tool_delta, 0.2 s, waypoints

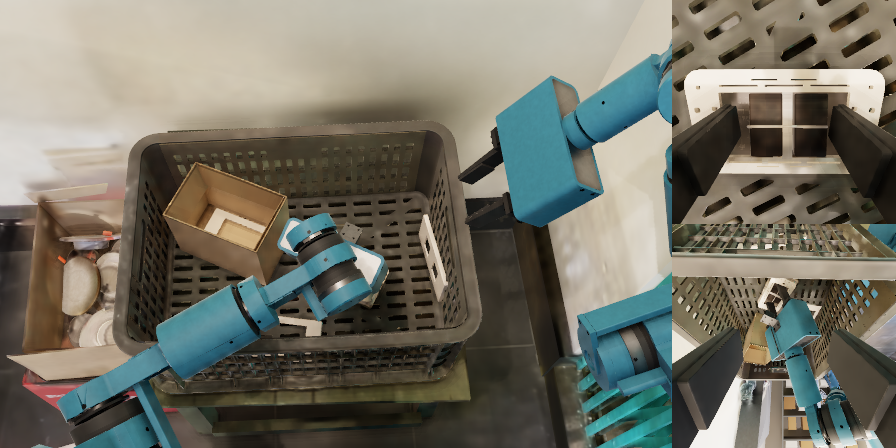R 171 727 416, -55 84 -3, 5 -1 -100, 54. L 14 966 429, 14 95 28, 90 0 -44, 60. Camera 1542, 0 89 46, 100 0 0

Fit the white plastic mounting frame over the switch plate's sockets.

R500500500500500500501 L505500501500495500510
